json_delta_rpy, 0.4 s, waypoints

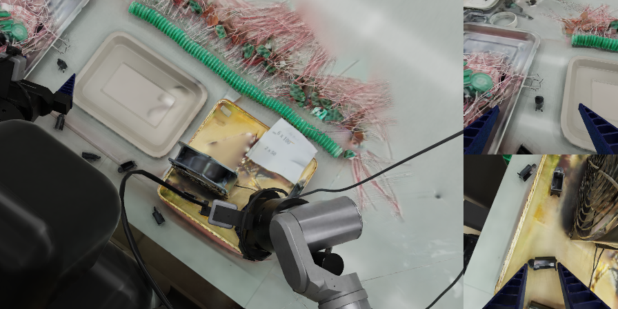R 225 -174 78, -17 39 -91, 92 38 0, 40. L 246 309 74, 81 23 -55, 27 -96 0, 103. Camera 156 -201 1197, 14 10 -98, 58 -81 0

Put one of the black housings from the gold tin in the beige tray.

{"right": {"position": {"x": -0.9, "y": 1.0, "z": 2.7}, "rotation": {"roll": -0.1, "pitch": -0.2, "yaw": 0.0}, "grip": 0.29}, "left": {"position": {"x": 0.0, "y": 0.1, "z": -0.1}, "rotation": {"roll": -0.1, "pitch": 0.1, "yaw": 0.0}}}
